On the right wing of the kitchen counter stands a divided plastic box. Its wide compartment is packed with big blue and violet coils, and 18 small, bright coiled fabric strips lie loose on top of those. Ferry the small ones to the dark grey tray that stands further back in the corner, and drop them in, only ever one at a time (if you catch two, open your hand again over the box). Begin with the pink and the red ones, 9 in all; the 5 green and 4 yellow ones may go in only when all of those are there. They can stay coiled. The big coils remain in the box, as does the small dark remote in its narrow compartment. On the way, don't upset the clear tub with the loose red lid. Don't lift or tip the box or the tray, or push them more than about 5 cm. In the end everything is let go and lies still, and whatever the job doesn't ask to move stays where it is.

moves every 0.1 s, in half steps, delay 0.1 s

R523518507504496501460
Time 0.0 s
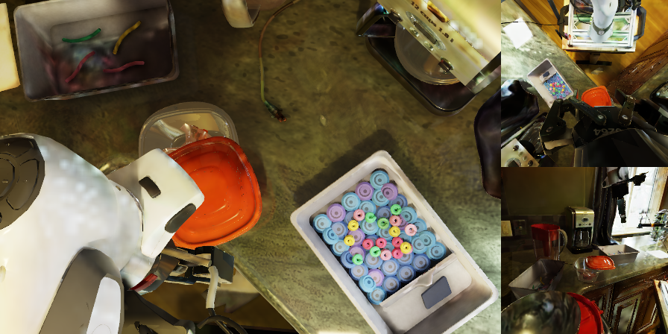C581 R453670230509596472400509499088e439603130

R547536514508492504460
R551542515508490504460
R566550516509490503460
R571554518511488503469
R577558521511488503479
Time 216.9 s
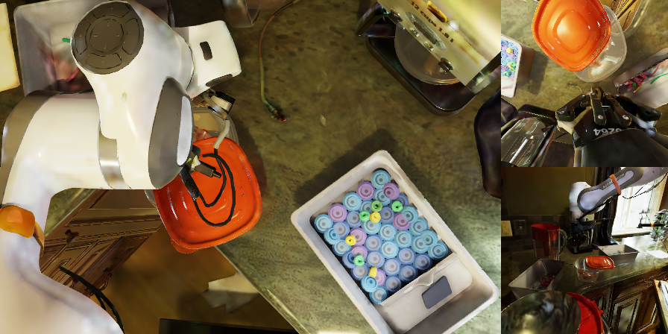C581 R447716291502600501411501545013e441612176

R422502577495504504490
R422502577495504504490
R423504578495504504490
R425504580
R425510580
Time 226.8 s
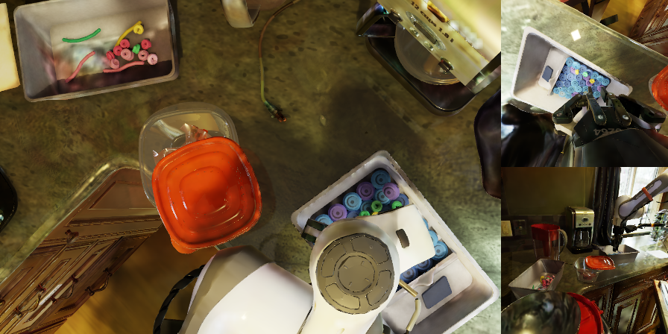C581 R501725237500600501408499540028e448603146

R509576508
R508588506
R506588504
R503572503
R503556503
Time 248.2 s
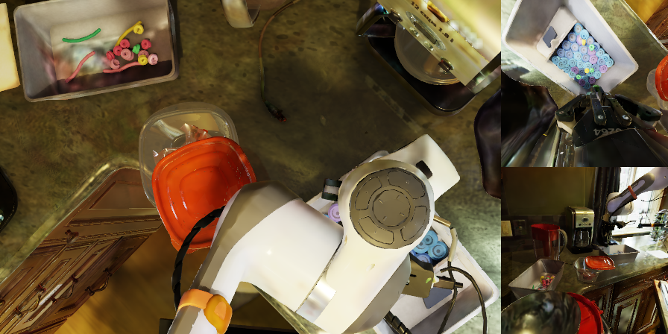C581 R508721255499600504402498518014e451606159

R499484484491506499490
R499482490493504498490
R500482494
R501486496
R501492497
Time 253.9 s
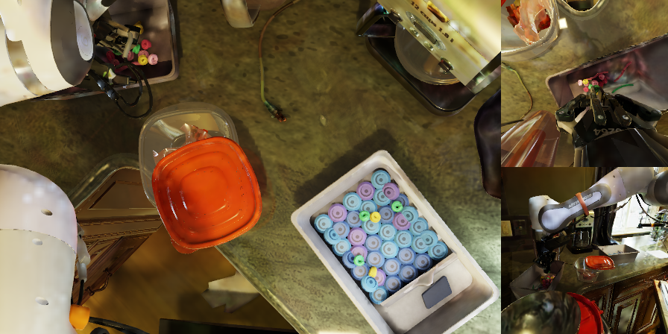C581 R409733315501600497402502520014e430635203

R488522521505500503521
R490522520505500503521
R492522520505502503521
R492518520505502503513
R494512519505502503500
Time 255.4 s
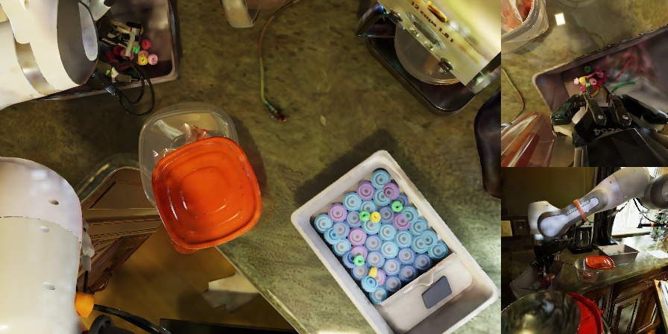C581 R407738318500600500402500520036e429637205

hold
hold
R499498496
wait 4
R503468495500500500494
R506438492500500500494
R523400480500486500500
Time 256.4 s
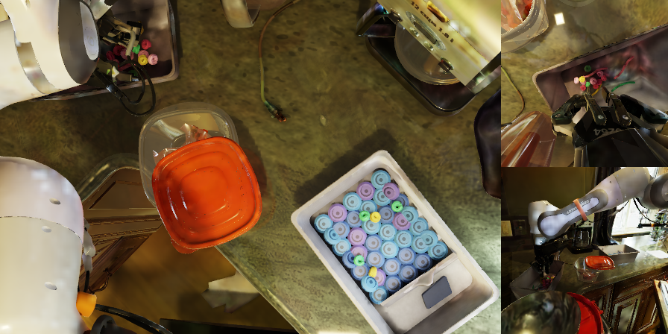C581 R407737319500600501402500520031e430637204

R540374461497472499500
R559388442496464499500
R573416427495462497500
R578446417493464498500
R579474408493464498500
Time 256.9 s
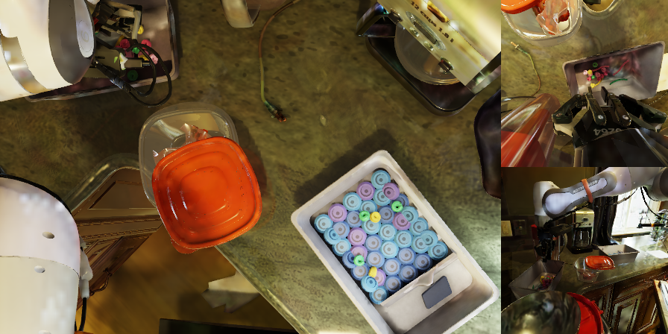C581 R415719317500600503400499505029e433628198

R580490406493464498500
R578496406496464499500
R577498409498464501500
R576496411500464500500
R576496411500464500500
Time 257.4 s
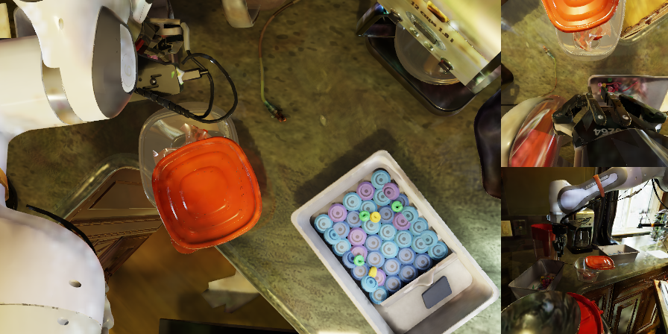C581 R431717305501600500401501483029e439620189

R575496414501464502500
R575496414501464502500
R575496416501464502500
R575496416503464501500
R576496418503466501500
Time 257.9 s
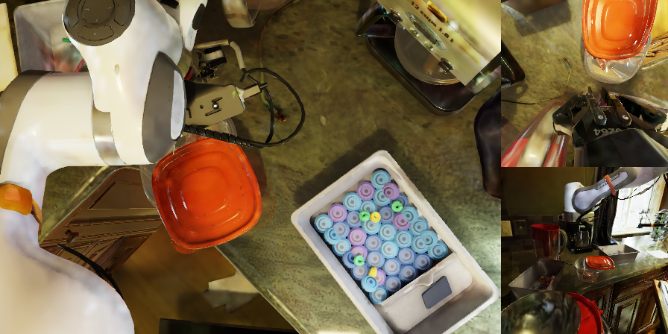C581 R446717294501600499407500463029e443614179

R576496418503466501500
R577496420503466501500
R577496420503464501500
R575496420503464501500
R575496420503464501500
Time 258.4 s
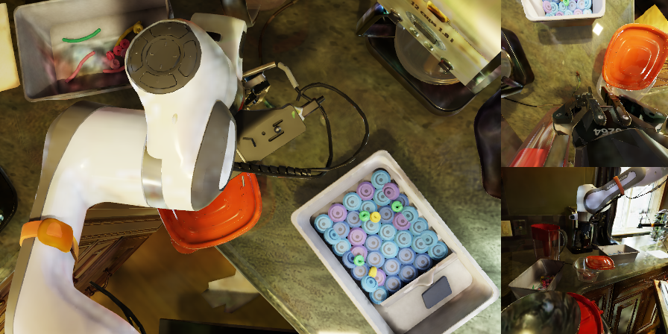C581 R461717282501600499417500444029e445609171

R573496423503466501500
R573496423503466503500
R572496425503466503500
R572496425505464503500
R573496427504464501500
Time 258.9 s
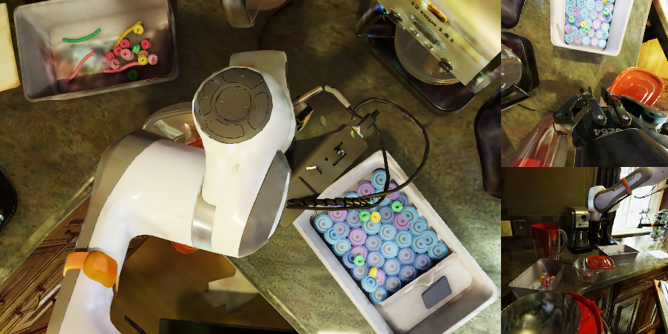C581 R477716271500600498430499428029e446607164

R570496426504464501500
R570498426503466501500
R571498428503466501500
R570506430504464501500
R565514434504466501500
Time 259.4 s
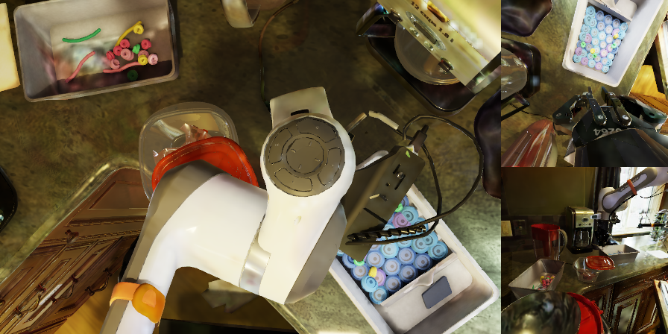C581 R492716259500600498447499415029e448605158

R554518442504470501500
R544516449503474501500
R524510465503482501500
R516512473504488501500
R509516478504492501500
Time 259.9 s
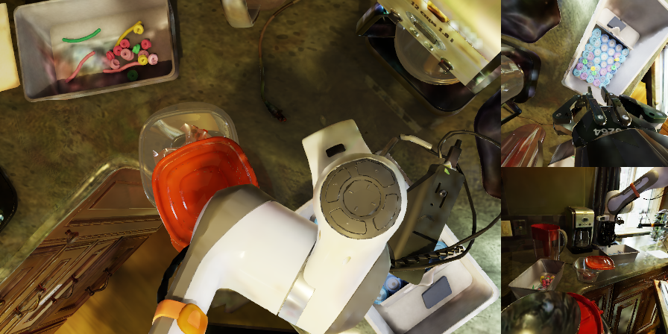C581 R502719252500600498460498408029e449605156

R508520478504494501500
R508522480503496501500
R509520482
R509520484
R510520486
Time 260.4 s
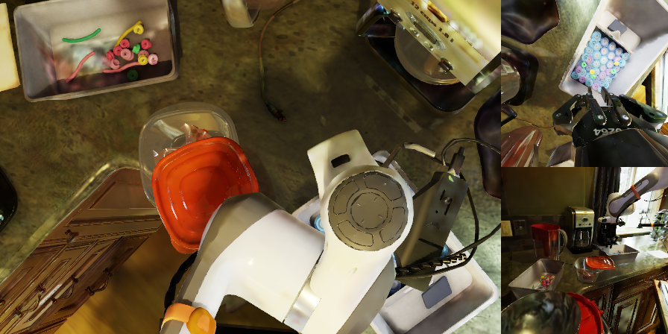C581 R504722249500600498462499408029e449605156

R511522488503496501500
R509518489
R506514492
R504510494
R503508495
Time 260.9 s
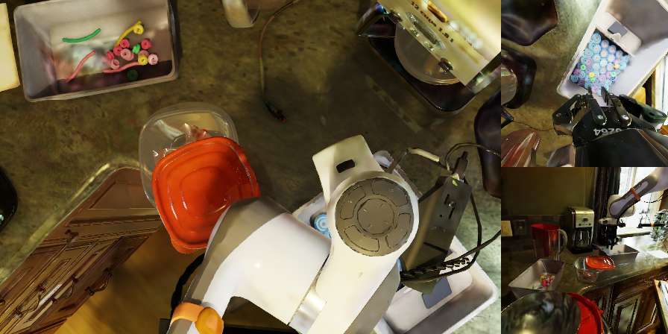C581 R505724248501600498463499407029e450605157

R501506496
R501506496
R501504496
hold
hold
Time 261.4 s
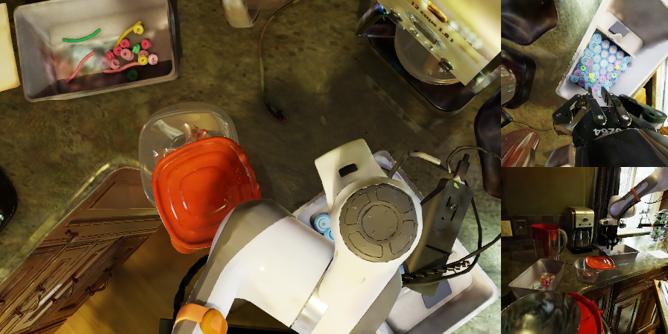C581 R505726247500600499464499407029e450605157

hold
R498496501
R498496501
R498496501
R498496501
R498496501
R498496501
R499526503
R499558504
R499568504
R501580504
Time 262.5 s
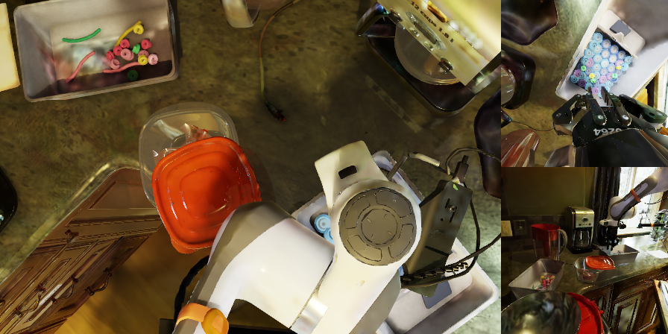C581 R505728247500600500463500407029e451606158

R502582506
R503570508
R502558506
R502544506
R502534506
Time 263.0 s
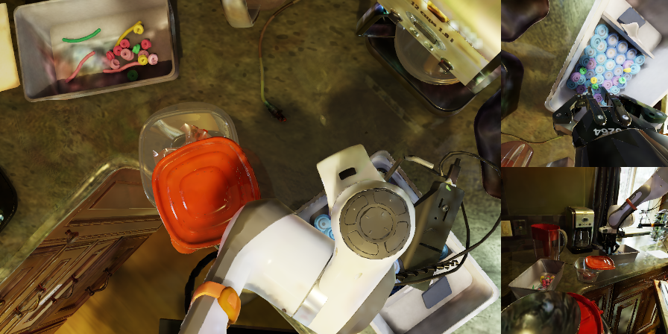C581 R505740247500600500463500407029e453608164

R502530506
R501530504
R499524504
R499520503
R499516504500498500470
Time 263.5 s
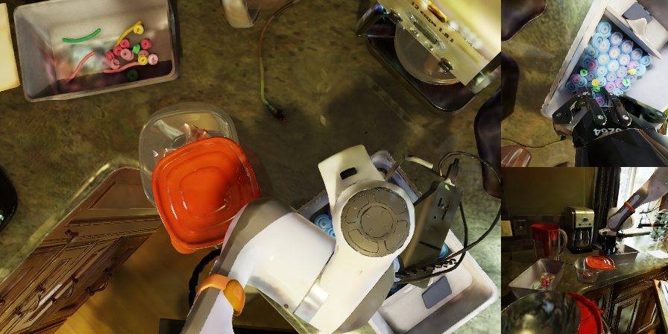C581 R506743248500600500463500407029e454609166

R499512504500498500470
R499512503500500500473
R499512503500500500483
R499512503500500500487
R499510503500500500487
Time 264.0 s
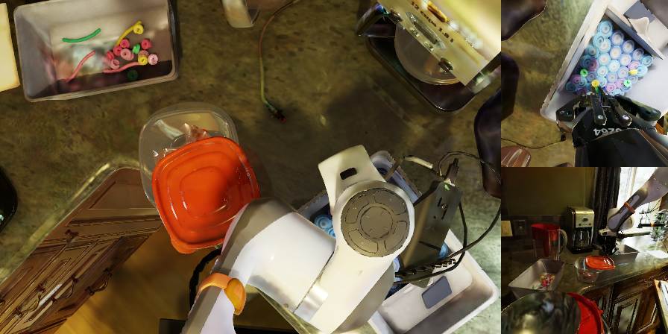C581 R506744248500600500463500407013e454609166

R498508501498500501487
R500508500
R500508500
R500508500
R500508500
R499474498
R499440496
R494406496
R490374495
R484354497
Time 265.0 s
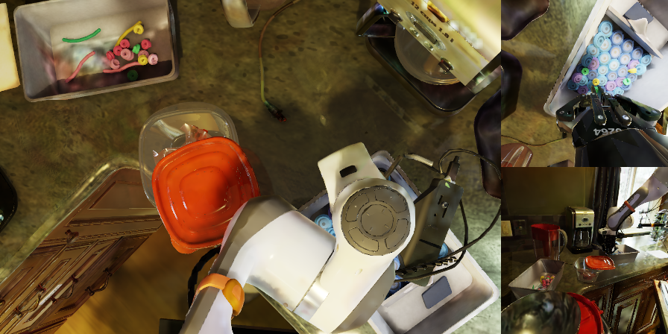C581 R505740249500600501464500407013e453608165

R480346496
R484382491
R489420487
R496454482495504497490
R500472481495504497490
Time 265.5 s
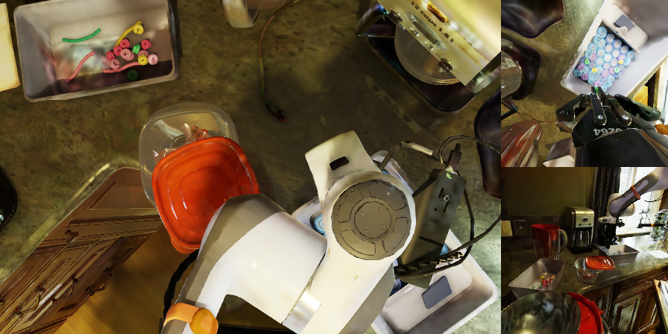C581 R502723251499600503465502406013e449605156

R502476480495504497490
R502476480495504497490
R501476485495504497490
R501478489
R501484496
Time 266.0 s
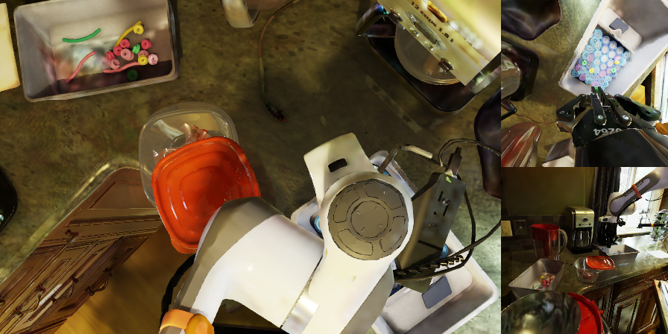C581 R502721249499600500464500407013e449605154

R502492499
hold
R503504501
R503506501
R503506501
R503506501
R503506501
R503506501
R501504502
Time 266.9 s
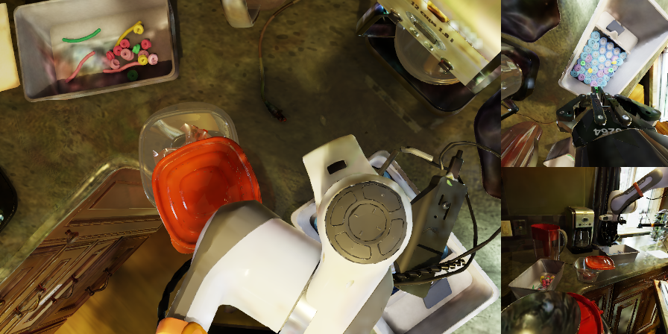C581 R502719248500600500464500407013e448604153

R501502504
R501500504
R501500504
R501500504
R477490520
R456482538
R440476547
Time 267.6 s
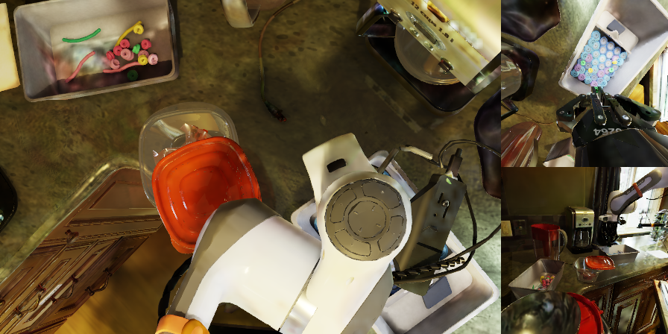C581 R502719249500600500464500407013e448604154

R427480552
R423488553
R421494554
R422498556
R422500558
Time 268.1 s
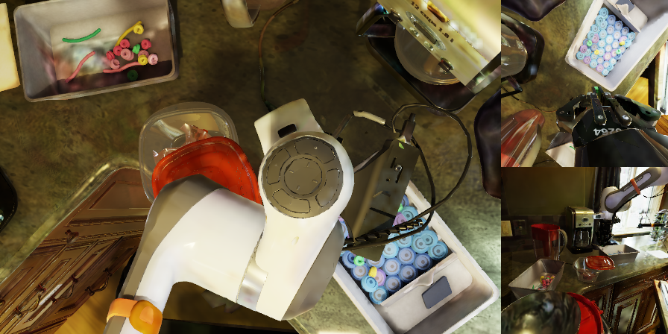C581 R488716260500600501465501407013e447605156

R422500558
R422502558
R420502558
R421500560
R421500560
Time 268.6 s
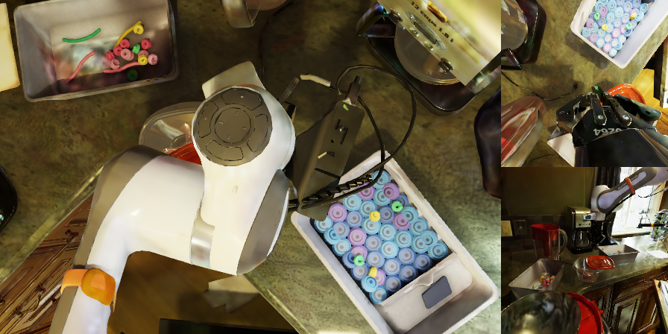C581 R473716271501600501465501406013e445606161

R423500559
R423500559
R423500559
R423500561
R423500561
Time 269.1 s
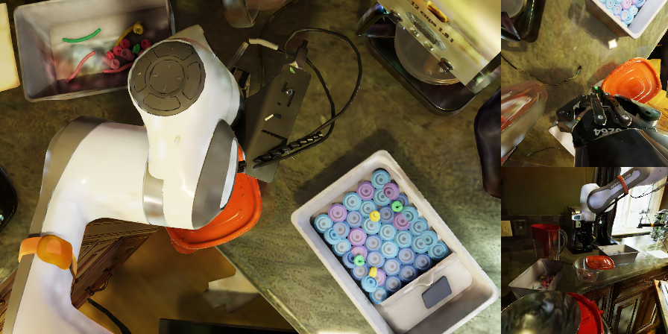C581 R458716282500600501464501407013e444608169

R423502561
R424502563
R424502563
R424500563
R424500563
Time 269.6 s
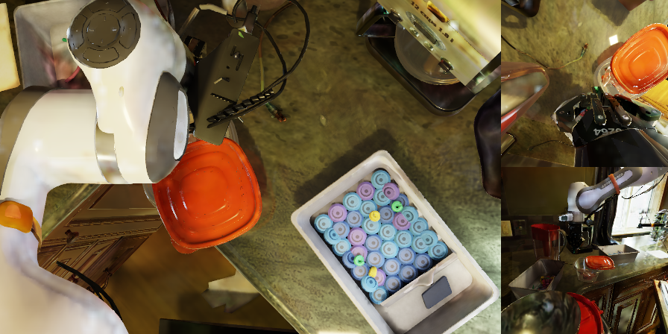C581 R443716292500600501464501407013e442612177

R424500563
R423500566
R423500566
R423500568
R423506568
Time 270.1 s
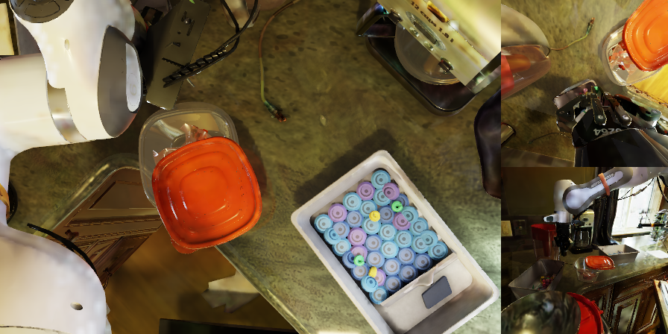C581 R429716303500600501464501407013e439618186

R422510568
R422514568
R429532564
R434548560
R442558555
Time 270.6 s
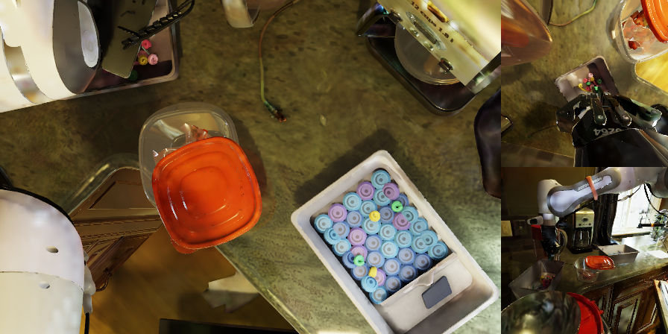C581 R414719314500600501464501407013e435627196

R461544540
R474542530
R486538522
R491536516
R490534514
